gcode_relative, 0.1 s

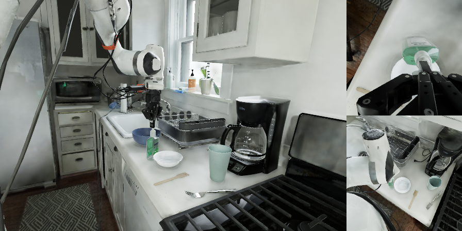R 633 40 169, -1 2 -100, 100 -3 -1, 0. Camera -69 -463 408, 85 48 -22, 50 -87 4

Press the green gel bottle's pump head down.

G91 G1 X-0.4 Y-0.5 Z10.8 A-0.2 B0.2 C0.3 S39.3
